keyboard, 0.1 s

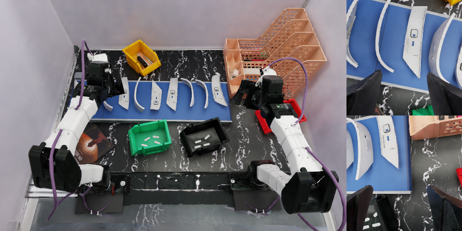R 298 769 507, -11 63 77, 97 24 -5, 75. L -249 755 543, -12 66 74, 98 -6 21, 63. Camera 946, 1 87 49, 100 -1 0

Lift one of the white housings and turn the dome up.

R> a7 f1 s4 q4 l1 x9 L> a10 f5 w10 k3 e1 j1 x14
